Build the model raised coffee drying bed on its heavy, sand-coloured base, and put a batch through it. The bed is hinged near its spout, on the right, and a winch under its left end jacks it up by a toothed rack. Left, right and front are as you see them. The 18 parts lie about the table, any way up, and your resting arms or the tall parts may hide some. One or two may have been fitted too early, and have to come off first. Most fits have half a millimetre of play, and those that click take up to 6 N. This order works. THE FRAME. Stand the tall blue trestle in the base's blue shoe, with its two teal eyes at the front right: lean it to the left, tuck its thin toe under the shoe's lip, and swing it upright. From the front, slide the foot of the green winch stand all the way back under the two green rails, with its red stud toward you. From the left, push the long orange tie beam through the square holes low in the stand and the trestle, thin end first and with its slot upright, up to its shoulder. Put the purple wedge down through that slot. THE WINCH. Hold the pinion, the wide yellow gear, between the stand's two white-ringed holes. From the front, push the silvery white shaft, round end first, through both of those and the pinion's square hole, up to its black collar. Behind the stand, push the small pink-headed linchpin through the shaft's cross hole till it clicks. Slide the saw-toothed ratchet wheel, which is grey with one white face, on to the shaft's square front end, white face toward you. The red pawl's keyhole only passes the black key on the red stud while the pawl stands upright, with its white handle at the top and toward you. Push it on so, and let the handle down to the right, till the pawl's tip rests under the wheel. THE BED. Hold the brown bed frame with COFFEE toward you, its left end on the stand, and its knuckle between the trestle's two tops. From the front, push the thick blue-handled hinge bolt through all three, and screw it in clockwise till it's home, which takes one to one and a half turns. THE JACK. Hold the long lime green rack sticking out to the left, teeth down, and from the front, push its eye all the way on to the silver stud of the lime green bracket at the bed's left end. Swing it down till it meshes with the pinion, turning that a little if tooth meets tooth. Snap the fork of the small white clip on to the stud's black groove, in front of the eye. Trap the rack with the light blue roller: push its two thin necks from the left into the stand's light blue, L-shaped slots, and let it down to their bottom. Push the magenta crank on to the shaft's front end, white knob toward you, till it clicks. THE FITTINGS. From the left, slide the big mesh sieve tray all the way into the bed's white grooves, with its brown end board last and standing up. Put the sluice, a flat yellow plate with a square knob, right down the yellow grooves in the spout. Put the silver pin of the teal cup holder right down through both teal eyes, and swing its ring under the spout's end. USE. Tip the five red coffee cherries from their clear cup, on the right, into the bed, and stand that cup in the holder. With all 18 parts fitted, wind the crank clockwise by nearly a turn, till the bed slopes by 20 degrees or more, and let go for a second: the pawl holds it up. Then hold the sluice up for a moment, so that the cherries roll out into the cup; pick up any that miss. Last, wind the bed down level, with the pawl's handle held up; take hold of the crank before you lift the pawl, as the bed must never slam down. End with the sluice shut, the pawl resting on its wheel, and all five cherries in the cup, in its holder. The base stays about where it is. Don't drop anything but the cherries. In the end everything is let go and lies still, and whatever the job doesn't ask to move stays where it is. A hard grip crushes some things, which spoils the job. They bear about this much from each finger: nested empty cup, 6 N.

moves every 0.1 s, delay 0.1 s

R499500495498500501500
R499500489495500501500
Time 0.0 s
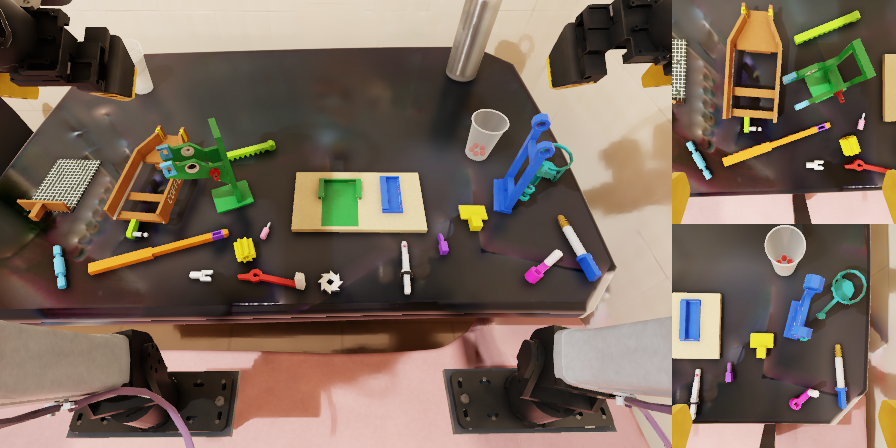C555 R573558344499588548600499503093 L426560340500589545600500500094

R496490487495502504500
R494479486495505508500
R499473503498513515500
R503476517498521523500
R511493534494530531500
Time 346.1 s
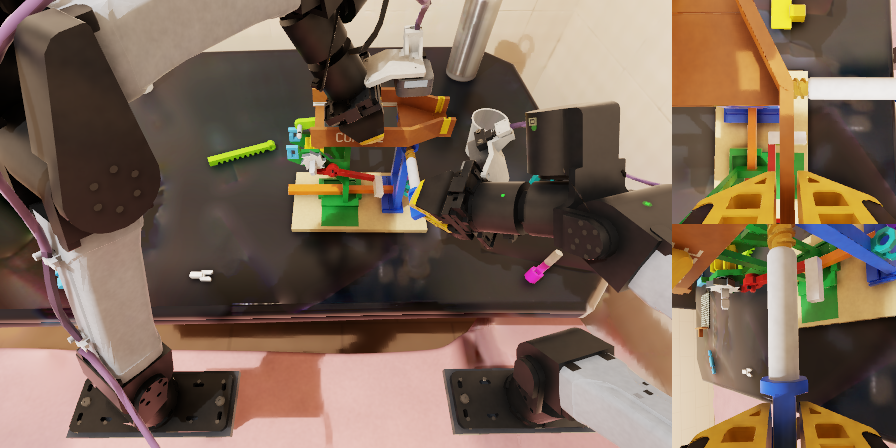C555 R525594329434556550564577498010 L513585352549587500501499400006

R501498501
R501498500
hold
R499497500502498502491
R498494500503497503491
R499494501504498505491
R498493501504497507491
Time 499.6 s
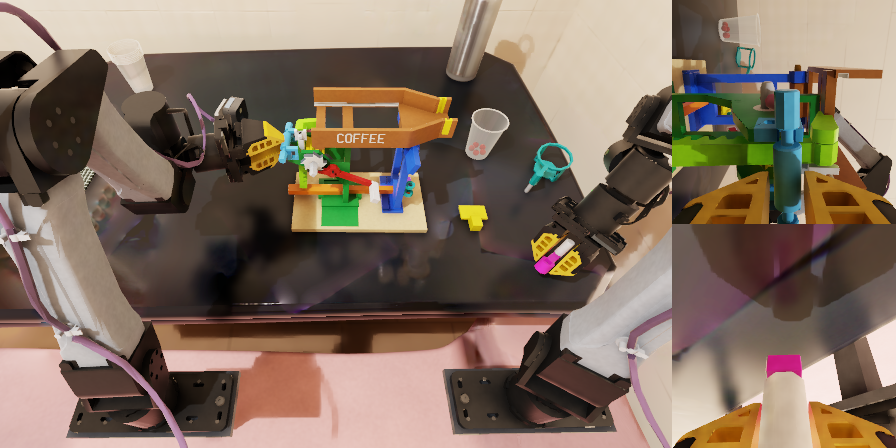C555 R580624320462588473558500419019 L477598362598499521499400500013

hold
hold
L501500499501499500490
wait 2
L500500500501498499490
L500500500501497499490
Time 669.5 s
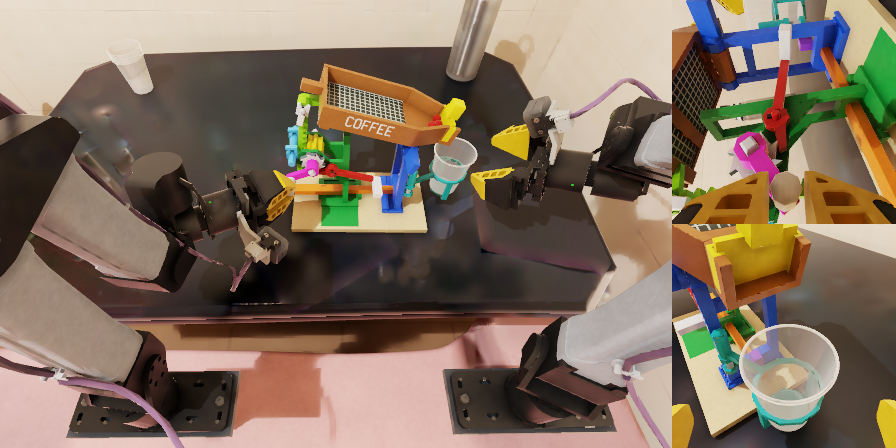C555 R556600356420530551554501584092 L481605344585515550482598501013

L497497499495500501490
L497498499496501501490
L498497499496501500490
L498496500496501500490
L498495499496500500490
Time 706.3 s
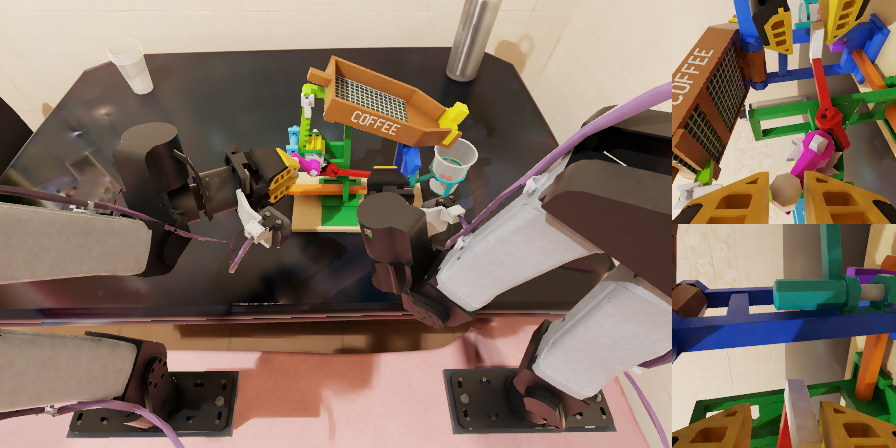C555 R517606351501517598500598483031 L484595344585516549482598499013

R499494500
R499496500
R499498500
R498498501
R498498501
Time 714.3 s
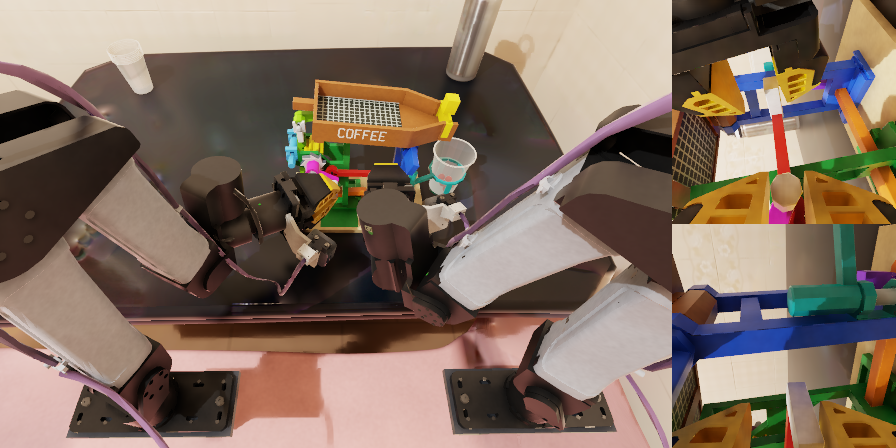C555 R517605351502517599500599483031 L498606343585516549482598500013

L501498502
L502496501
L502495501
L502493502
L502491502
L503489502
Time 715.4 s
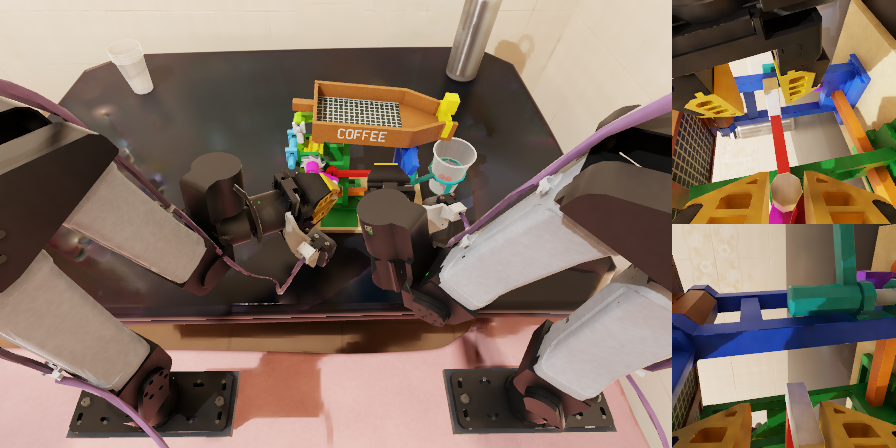C555 R517605351502517599500599483031 L498606343585519549480598496013

L503478505505499498490
L503479505505498498490
L502480505505498498490
L502480505506498497490
L502481505506498497490
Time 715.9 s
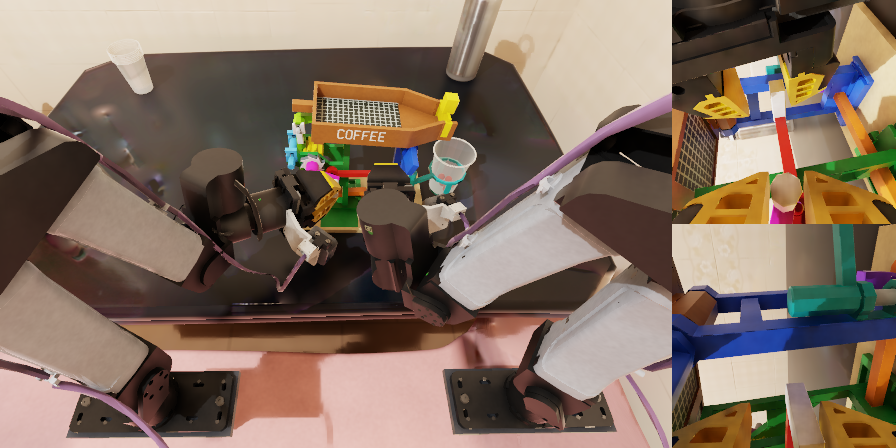C555 R517605351502517599500599483031 L498605343585520548480598495013

L502481505506499497490
L502481505506499497490
L502482505506499497490
L501486504505499498490
L500492503503499499490
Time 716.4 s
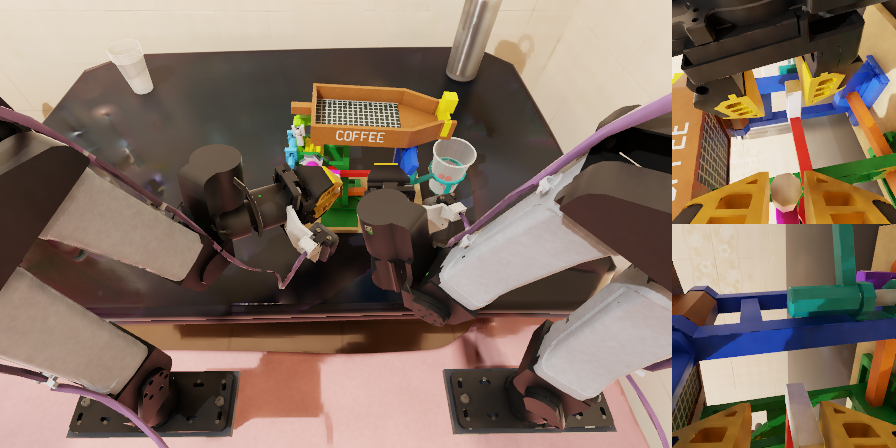C555 R517605351502517599500599483031 L499601343586517549482598498013

L500496503
L500497503
L500498503
L499499502
hold
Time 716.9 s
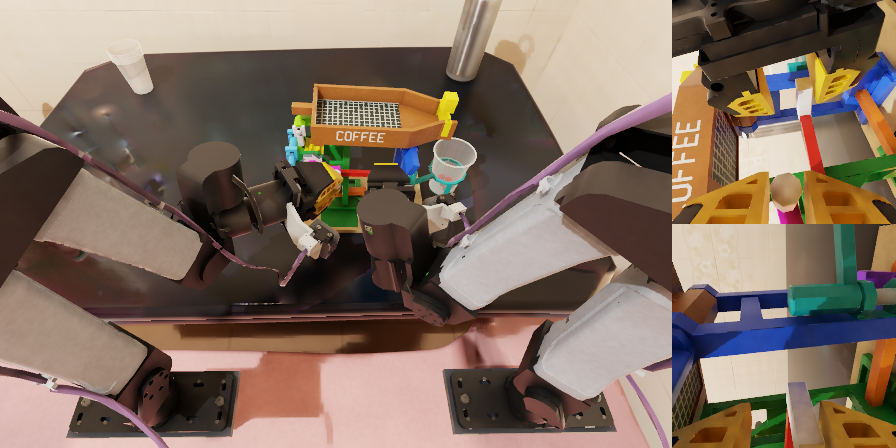C555 R517605351502517599500599483031 L499600343586516549482598499013

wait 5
L500501500499499501490
L501502499
L499500500
L498498500
L497496499
L498496499
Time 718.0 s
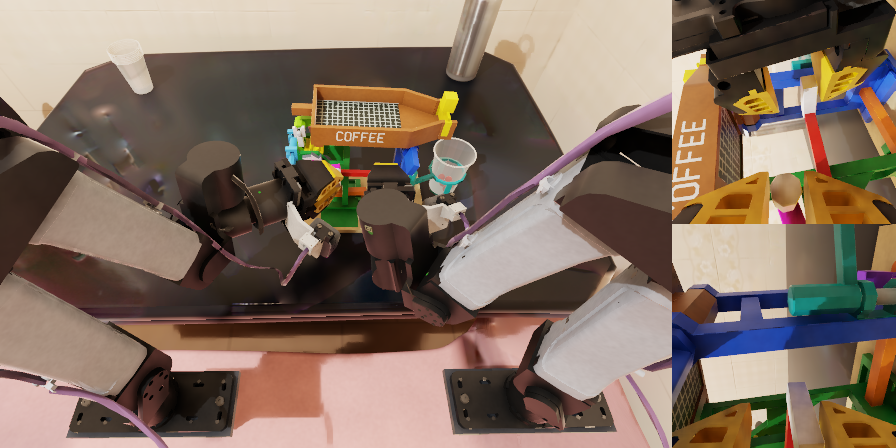C555 R517605351502517599500599483031 L499599343585515550483599500013

L498498498497501501490
L498499498497502501490
L497498498497502501490
L496497498497503501490
L496496498498503501490
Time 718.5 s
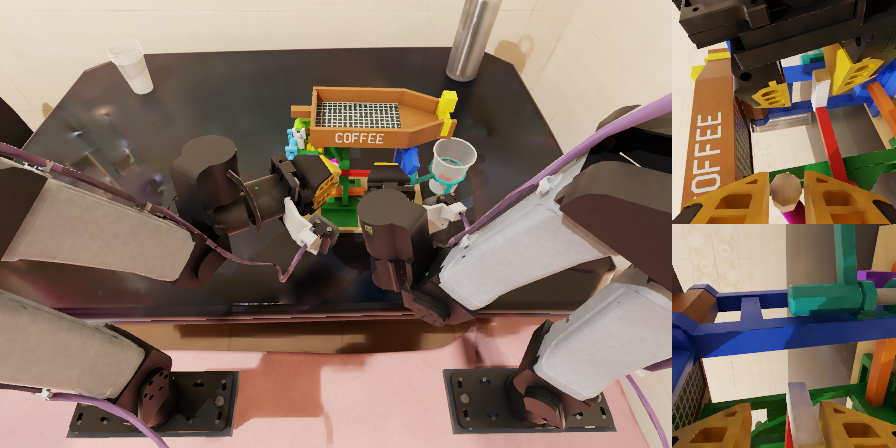C555 R517605351502517599500599483031 L498596344584515551483598500013

L496496499499502500490
L497497499
L497498499
L498498499
L498499499
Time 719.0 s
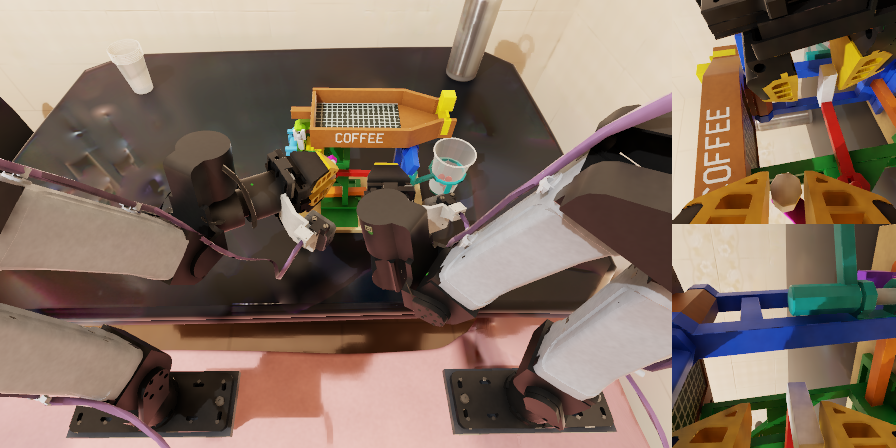C555 R517605351502517599499599483031 L497595344585515551483598500013

hold
hold
hold
hold
hold
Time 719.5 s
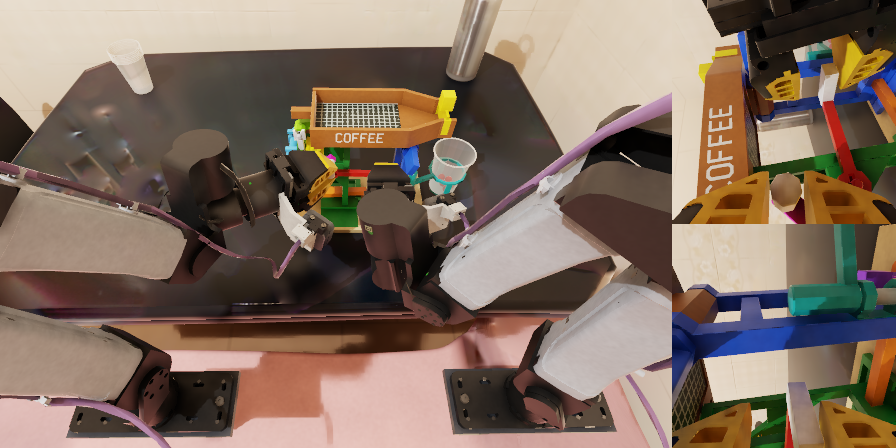C555 R517605351502517599499599483031 L497595344585515550483599500013

hold
hold
hold
R500500500501500502500
R499499500501500503500
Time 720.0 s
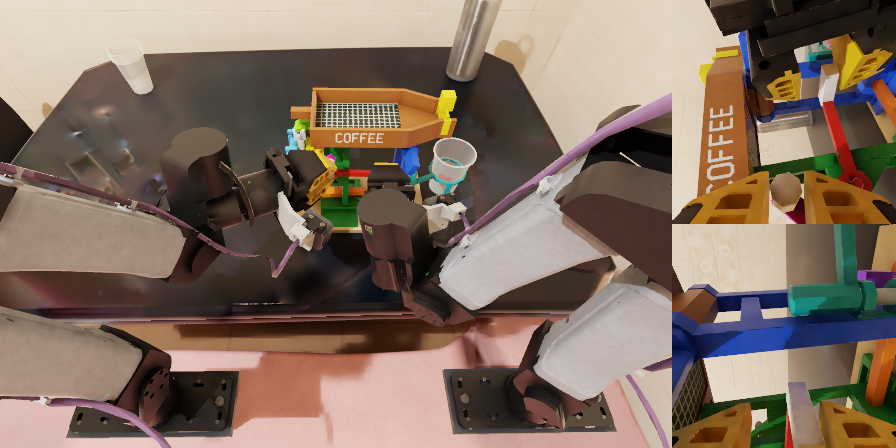C555 R517605351502517599499599483031 L497595343585515550483599499013

R499504499
R499510499
R499515498
R499519497
R499520497
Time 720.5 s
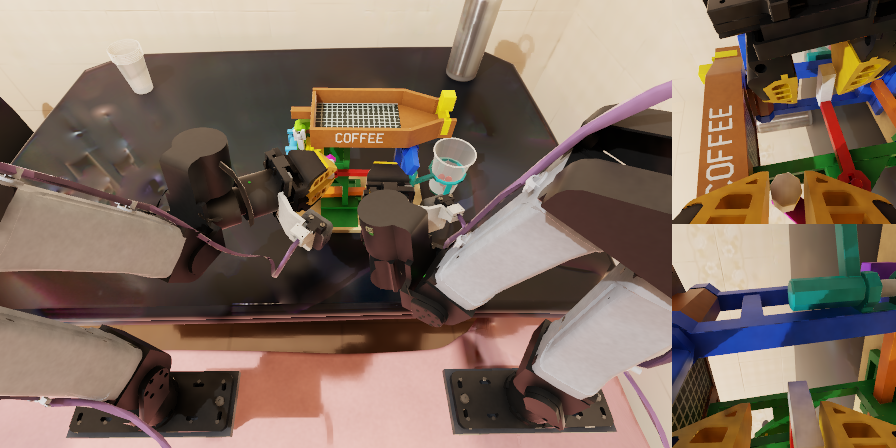C555 R516605352501515599495599485031 L497595343585515550483598499013

R500519497
R501520497
R501519496
R500520496498500497500
R501520496498501497500
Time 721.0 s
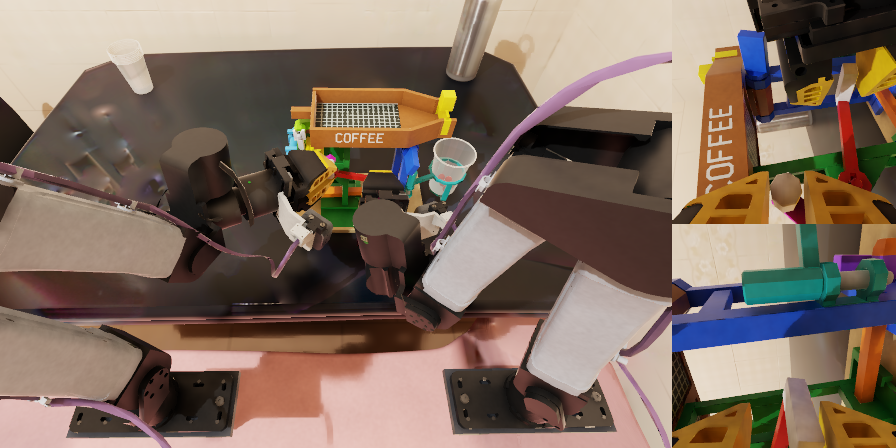C555 R515610352500515599495599485031 L497595343585515550483598499013

R503519492498502496500
R505517489497503495500
R506512484498503496500
R508510481498503496500
R508509480498502495500
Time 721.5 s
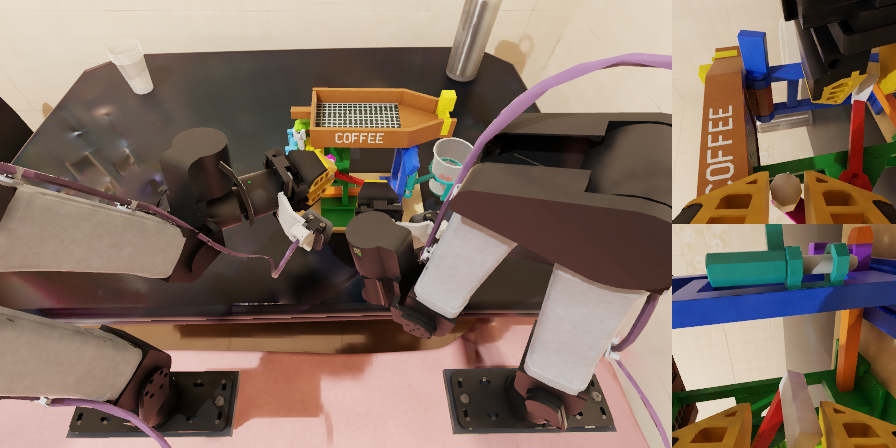C555 R514613348500516599496599484031 L497595343585515550483598499013

R506505482498501496500
R506503488498501496500
R508505492498502496500
R510509495497503494500
R510511495497502493500
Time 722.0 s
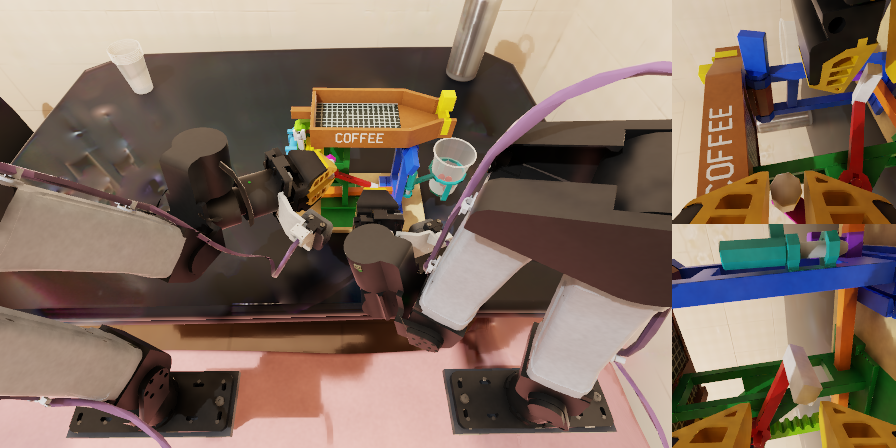C555 R513611345498515599494599485031 L497595343585515550483598499013

R509511495497502493500
R508510495497502494500
R507509496498502494500
R505506497499501496500
R503503499
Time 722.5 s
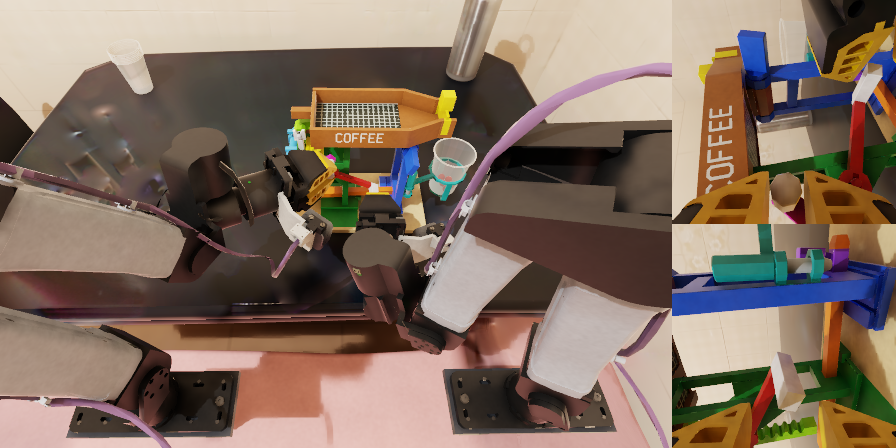C555 R515613344501517599498599483031 L497595343585515550483598499013

R501502500
hold
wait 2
L500500499500500500524
L500500499500500500524
L500500499500500500519
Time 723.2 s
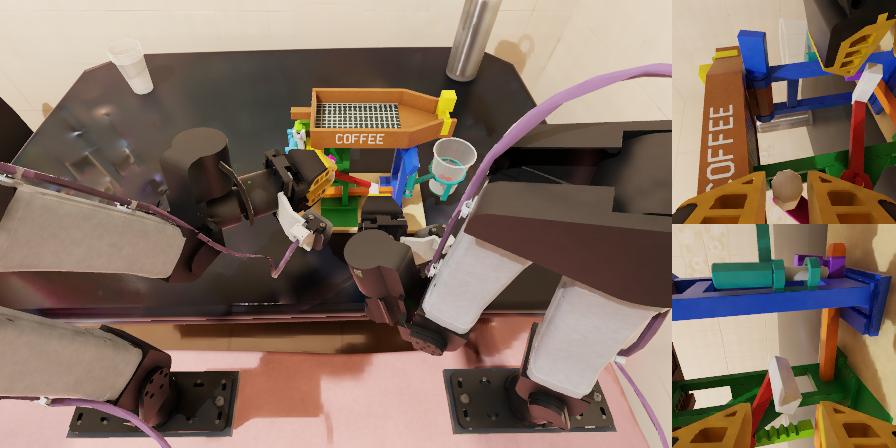C555 R515614344501517599499599483031 L497595344585515550483598500035

hold
hold
hold
L499502496499501500500
L497503493498503500500
L490504489497503501500
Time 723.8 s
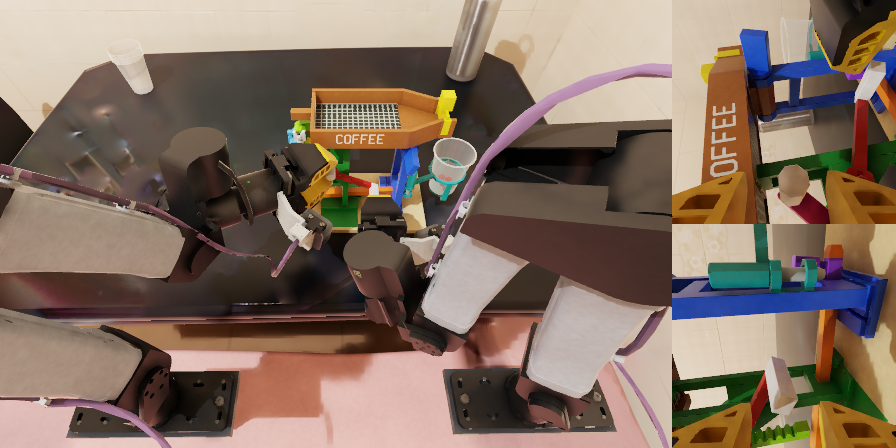C555 R515614344501517598500599483031 L496594344585514550483599501035

L484507484496503502500
L482507482496503501500
L483507483497502501500
L491509487496503501500
L498511488496504501500
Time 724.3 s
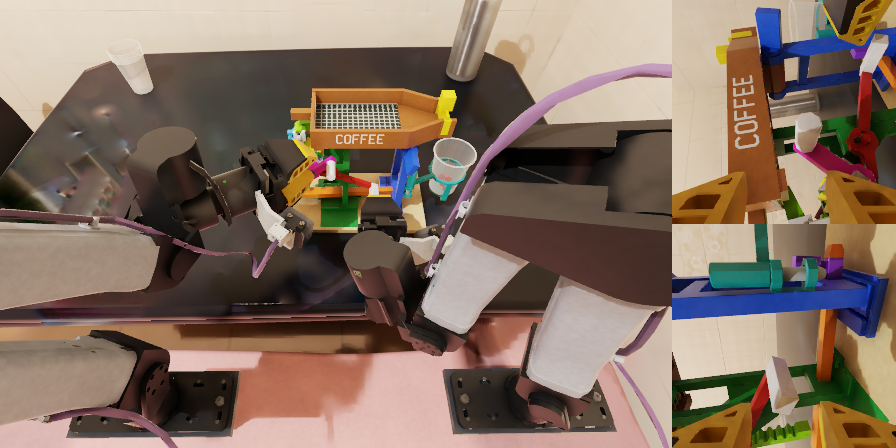C555 R515614344501517599500599483031 L489590342583512555483599503035

L502513489495505501500
L502514490495505501500
L502513491495504501500
L502513491495504501500
L502512493496503501500
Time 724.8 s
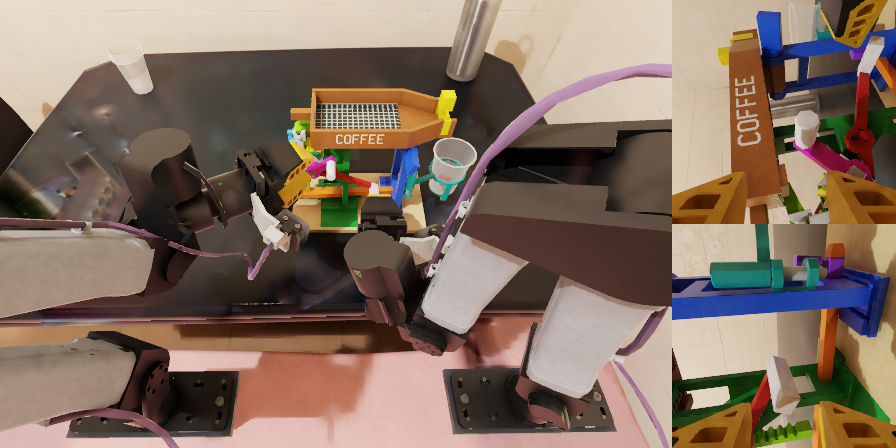C555 R515614344501517599500599483031 L489592341584513552483599502035

L501508495497502501500
L501505498
L501503499
hold
hold
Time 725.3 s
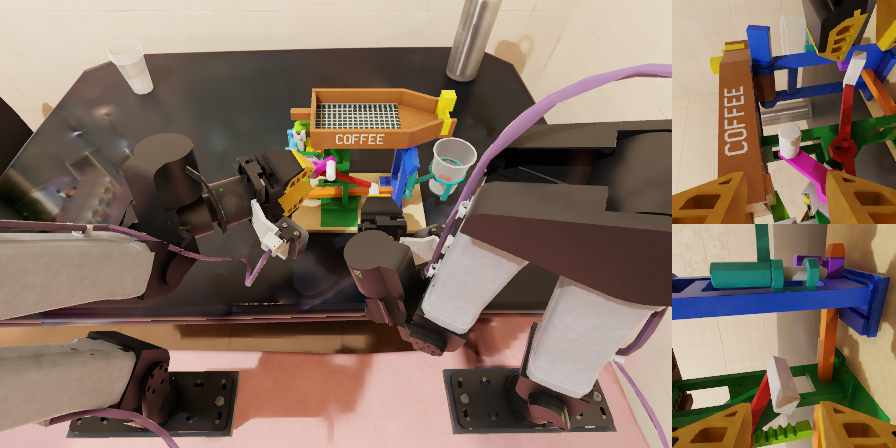C555 R515614344501517599500599483031 L489593339585515551482598500035

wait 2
R503503497498502499500 L498503496498503500500
R507506494497504497500 L497506490497506501500
R507505487496503494500 L484506483496509500500
R505501480496502491500 L472504478496510500500
R502490480496500489520 L458495482500505499500
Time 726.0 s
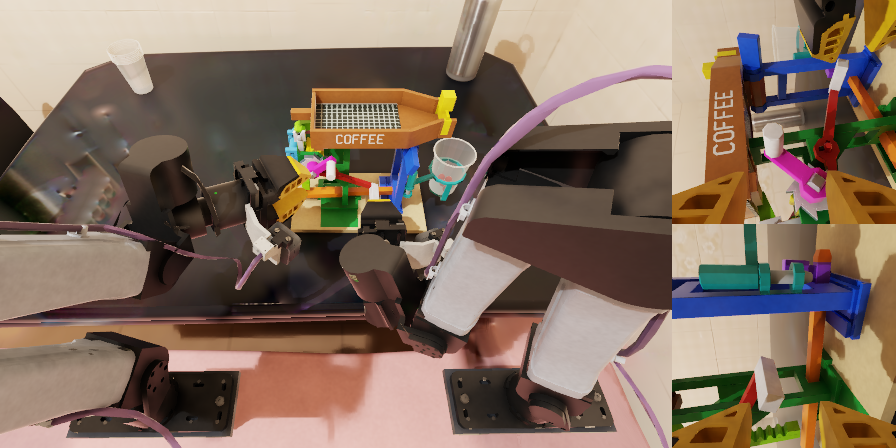C555 R515615341501520598504598480031 L484596337586518547482598496035

R502484482495500487520 L454488486502502499500
R501470489496500488511 L462489491502500499500
R498459493496500490500 L473490495502500499500
R502459495496499490500 L489491497
R506465496495499488500 L497489498503503500500
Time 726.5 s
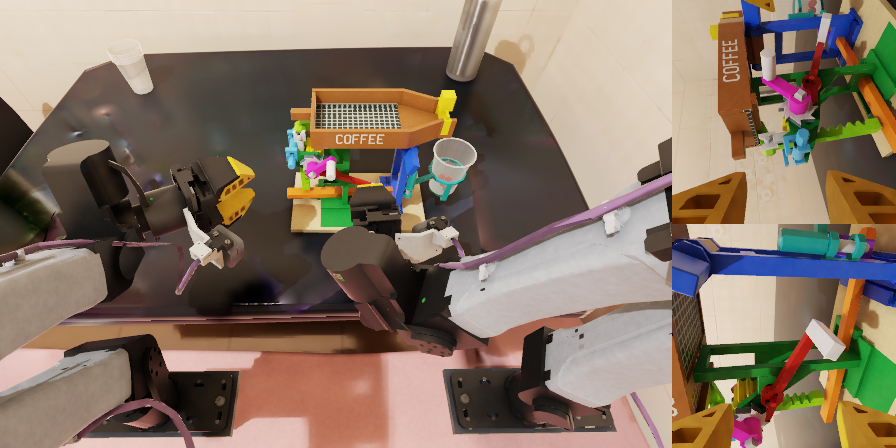C555 R510599338498521598507598480050 L468594336584516552483598497035

R511475497492496482500 L501488500503503500500
R512480499490493477500 L501488501503502500500
R513482502487488473500 L500487502503501500500
R516484505485485469500 L500487502503501500500
R519487506483480465500 L500489501503501500500
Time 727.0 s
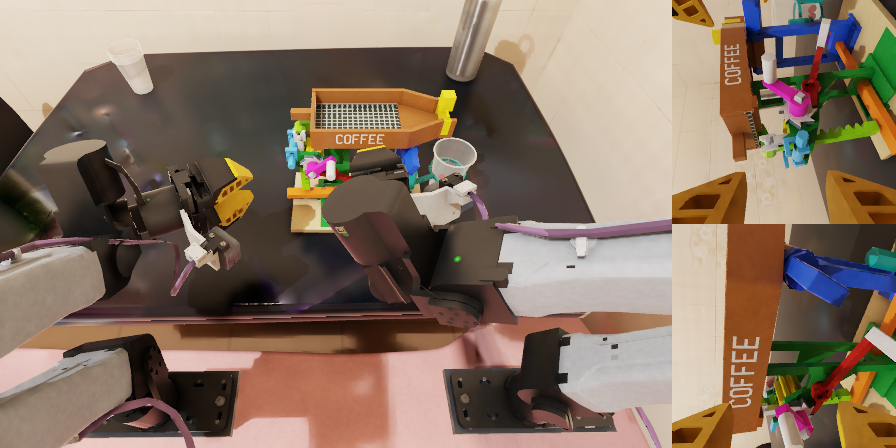C555 R513587339496528596525593474050 L468592336585516551483598499035

R519490505482475463500 L500494500
R520494503482469462500
R519495500482464462500
R524491499484463464500
R527485499487462468500
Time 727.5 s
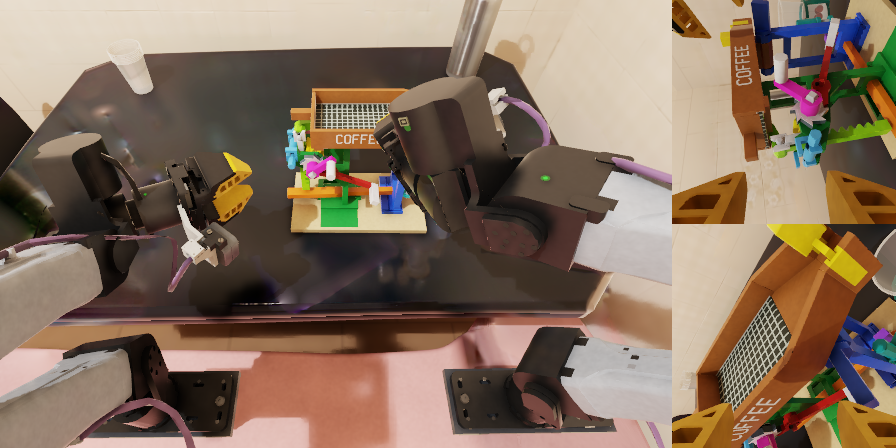C555 R524580346488548587566569470050 L468591336585515550483599500035

R527481497492468475500
R524479494495472482500
R516482491498479488500
R512483492500486494500
R504487491501490497500
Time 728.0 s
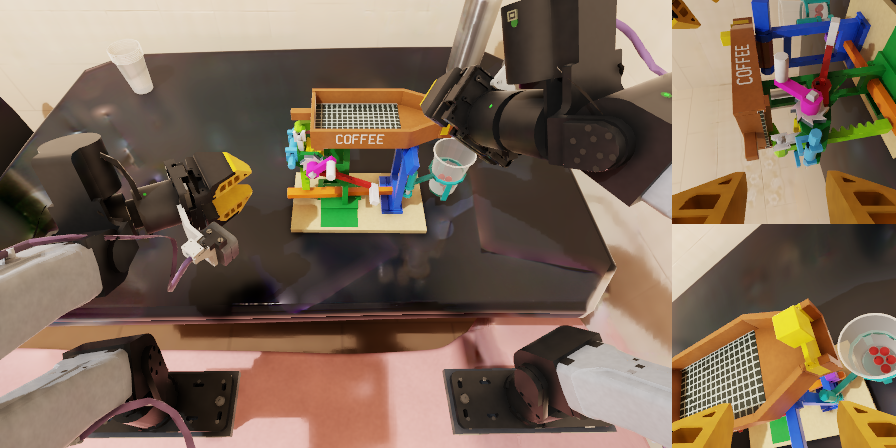C555 R537573349482557580584551483050 L468591336585515550483599500035

R499489491501493499500
R497490492501495501500
R498489493502496502500
R498488493502497502500
R499488494502497502500
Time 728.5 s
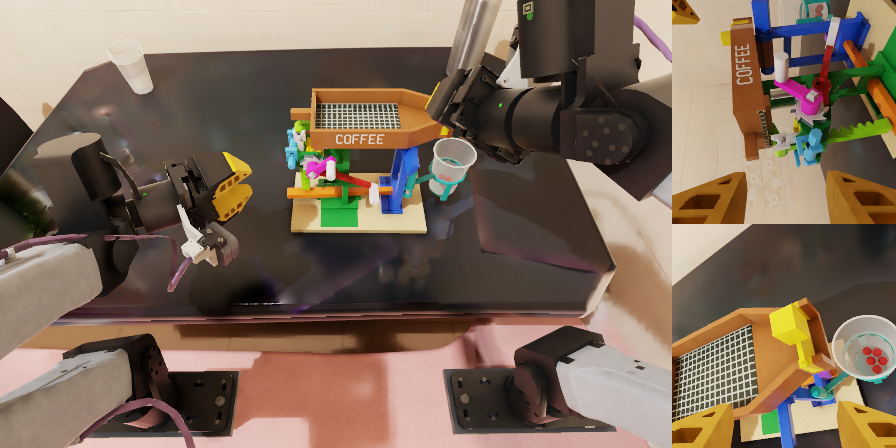C555 R537573348479558578586549486050 L468591336585515550483599500035

R499489495502498502500
R500494497
hold
hold
hold
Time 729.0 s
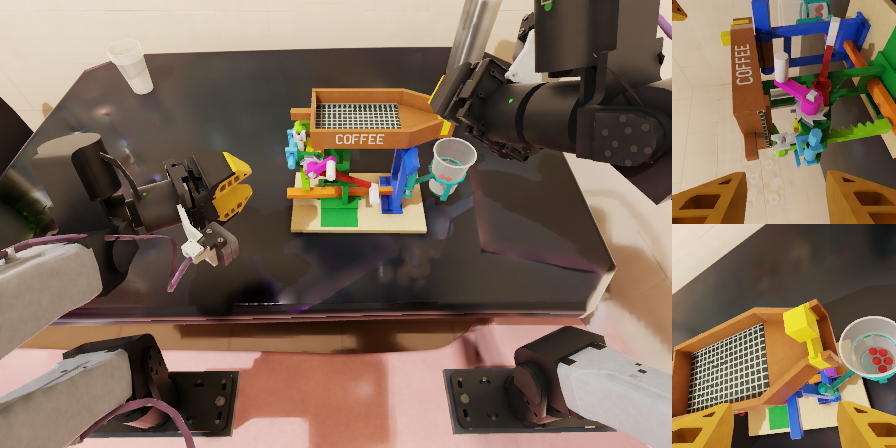C555 R537570347477557579585551489050 L468591336585515550483599500035

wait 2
L499504498497499500500
L499507495494498500500
L500512494488493501500
L501517493482487502500
L510512490481485504465
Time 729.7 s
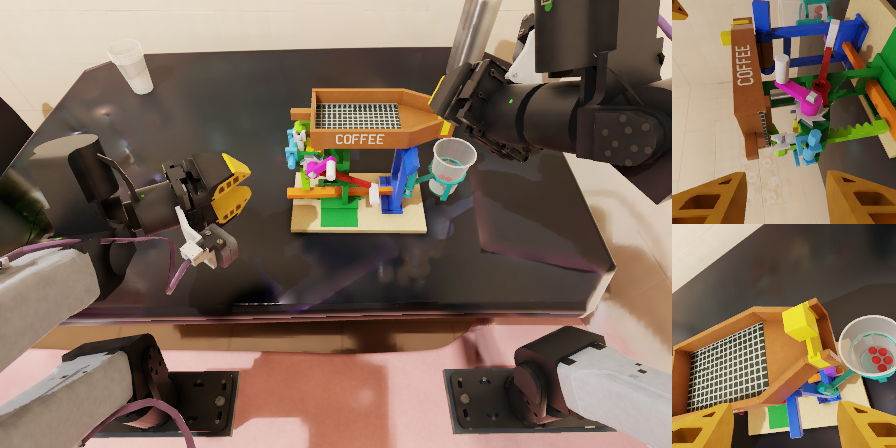C555 R537570347477557579585551489050 L468590334583517553482598497035

L520508486480485504465
L518508488480483504485
L510508494480479504500
L497514502479472505500
L490520506479468505500
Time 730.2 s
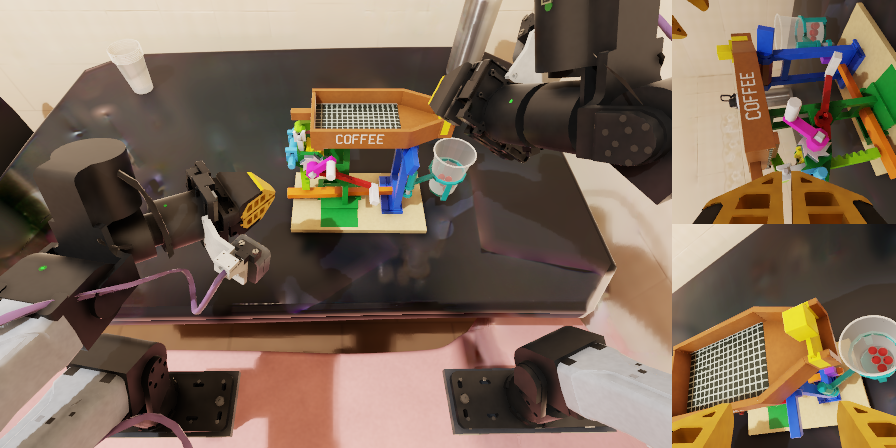C555 R537570347477557579585551489050 L479587326577528558479596482000

L484522509481465506500
L481521510484464506500
L481515510489465506500
L481510510493467505500
L482504513498469504500
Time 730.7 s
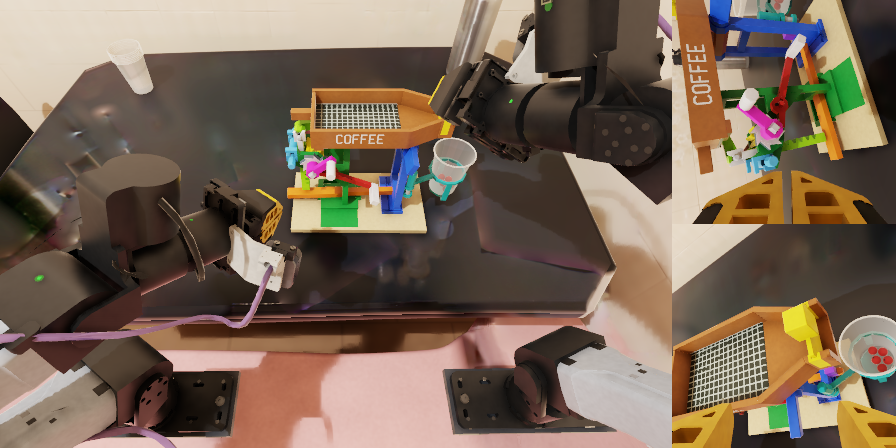C555 R537570347477557579585551489050 L479593324557544569480589460000

L482501516501469503500
L487497518503470501500
L491492520506471498500
L503487523510473495500
L515482525514475491500
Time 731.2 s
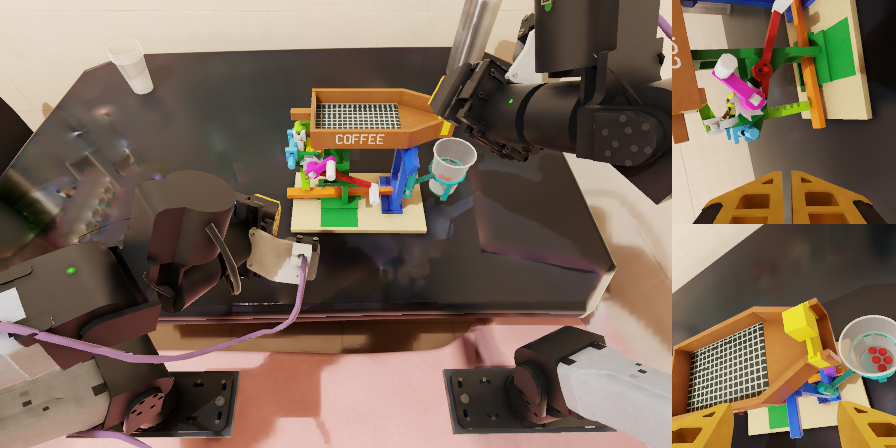C555 R537570347477557579585551489050 L478596327534548580485587454000

L529486525515480489500
L536490524515483487500
L541497525515485485500
L545502526516486482500
L543516525514489485500
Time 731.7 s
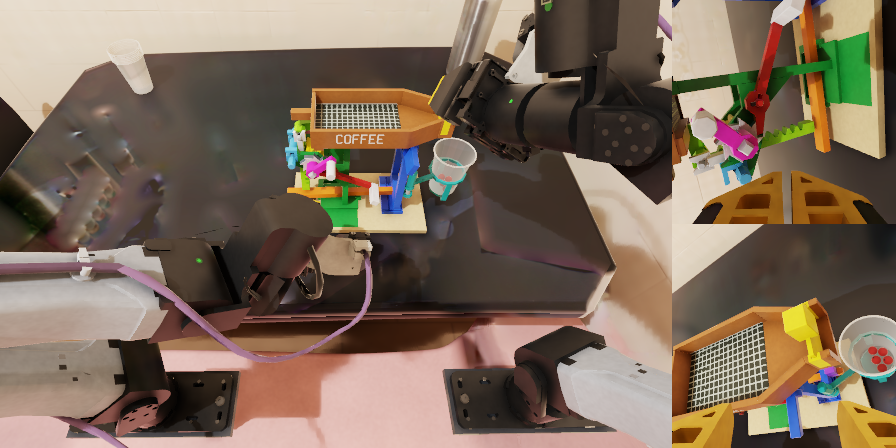C555 R537570347477557579585551489050 L493605333523543587488590459000

L540529523512491488500
L529533525509494492500
L521531527507495495500
L511514533507495495500
L505504538507496495500
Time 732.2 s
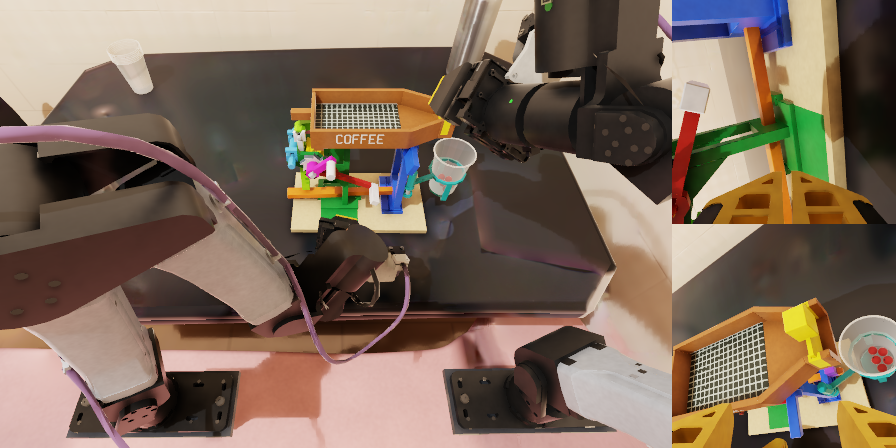C555 R537570347477557579585551489050 L503624342518541590488591461000

L500498533506496496500
L497500525504497497500
L499502512503499499500
L500503505
L501503501
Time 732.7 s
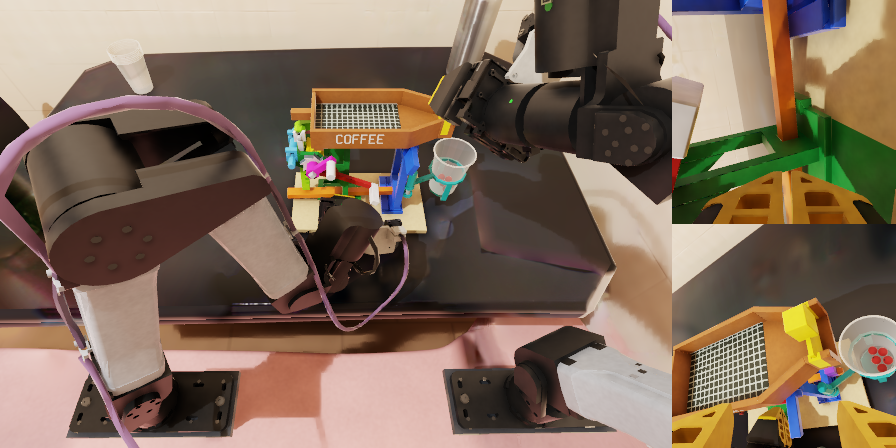C555 R537570347477557579585551489050 L502624352515537592492593464000

L500503500
L500503500
L499503500
hold
hold
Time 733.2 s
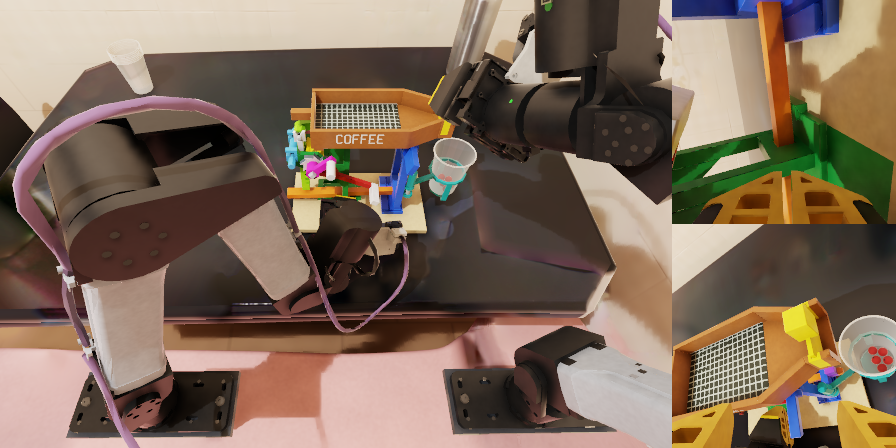C555 R537570347477557579585551489050 L503624352516536592492593465000

hold
L498502499
L498502499
L498502499
L498502499
L497502499
L497502499
L497502499
L497502499
L498502499
L498502499
L498502499
L497502500
L498501500
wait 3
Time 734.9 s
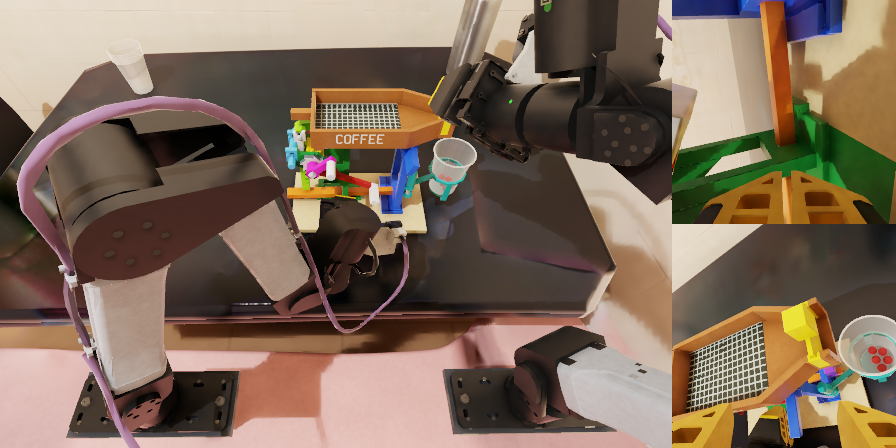C555 R537571347477557579585551489050 L503624352516535592493594465000

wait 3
L501499501
L503499503500500498500
L503498505
L504497507
L505497509
L505497510
L506496510501501497500
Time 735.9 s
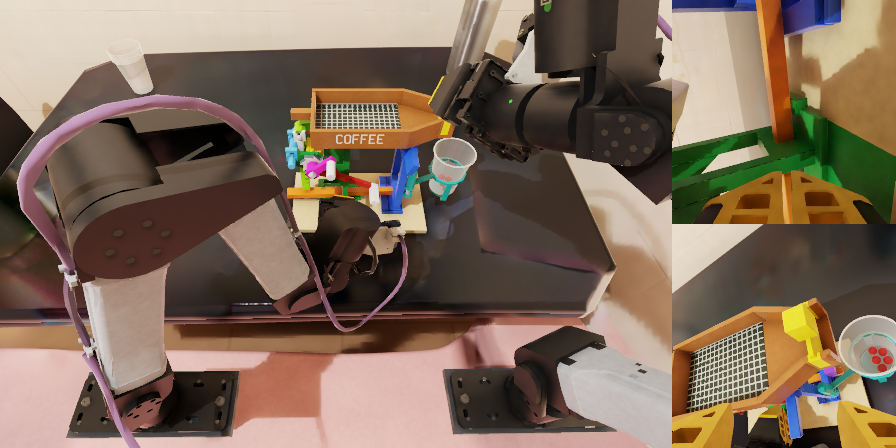C555 R537570347477557579585551489050 L502625353514536592493593465000

L507497510501501497500
L507495509501501497500
L508492509502501496500
L508490508502501495500
L508490508502501495500
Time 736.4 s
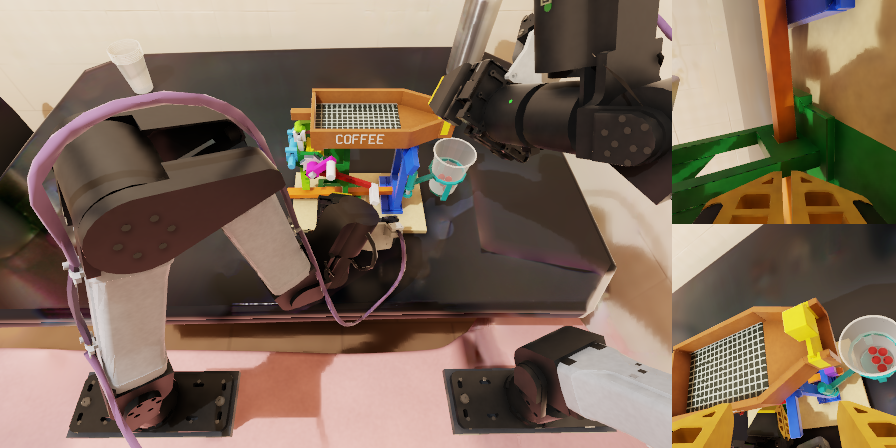C555 R537570347477557579585551489050 L501625354513536592493593465000

L508489509503501495500
L508488510503501495500
L507487510503500495500
L507486511504500494500
L508487510504500494500
L508487510504500494500
L508487509504501495500
L508487509504501495500
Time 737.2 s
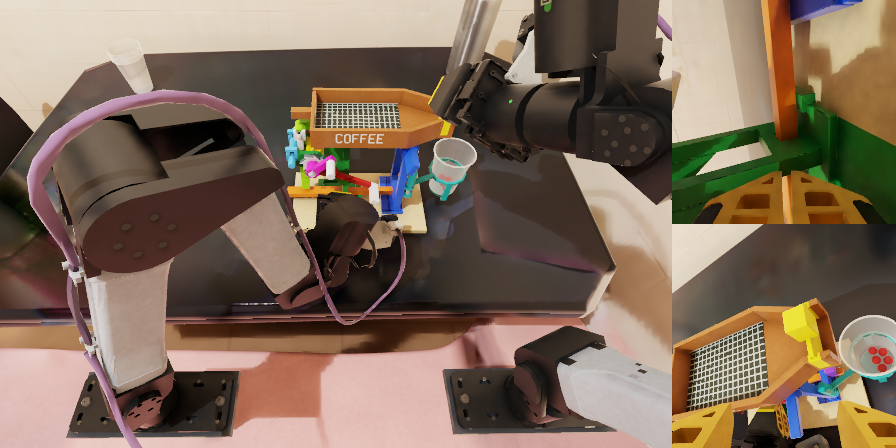C555 R537570347477557579585551489050 L501625355512535593493593465000

L508488508503501495500
L508490506503501495500
L507490506503501495500
L500500500500500500500
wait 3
L500500498
L499500496500498500500
L500500491
L500501486
L497502478499496501500
